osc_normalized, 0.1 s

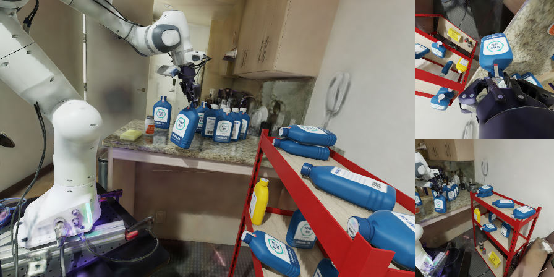R 445 -29 234, 37 -10 -92, 26 96 0, 37. Camera -196 -661 342, 75 61 -27, 66 -74 15

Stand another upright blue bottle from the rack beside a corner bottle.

[0.030, 0.050, 0.006, -0.001, -0.004, 0.042, 0.99]
